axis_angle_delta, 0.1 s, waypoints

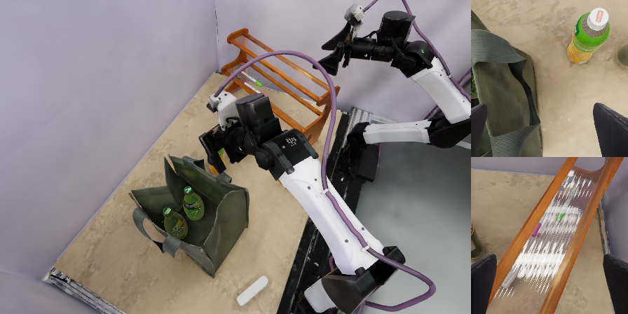R 244 -328 398, 99 -2 -17, 0 -99 11, 90. L 376 104 344, 78 -24 -59, -31 -95 -2, 90. Camera 177 438 874, 25 -50 -83, -90 -44 0

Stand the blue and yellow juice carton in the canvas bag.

right position: 0.0 0.0 0.0; rotation: 0.65 -0.76 -0.04 0.1
left position: -3.2 -2.4 -0.6; rotation: -0.20 -0.17 0.97 2.7; gripper: 9.0
